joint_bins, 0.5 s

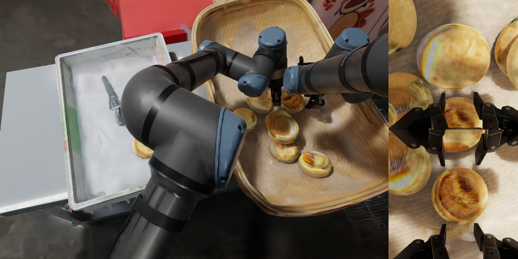R joints -91 -134 -103 -32 91 -84, 613 -434 40, 2 2 -100, 99 -12 2, 48. L joints -121 -158 -55 -49 75 -116, 628 -322 37, -1 -29 -96, 99 -12 2, 49. Camera 72 -11 894, 45 0 -89, -2 -100 -1

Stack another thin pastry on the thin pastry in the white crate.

128 126 128 130 128 128 139 128 126 129 129 128 128 141
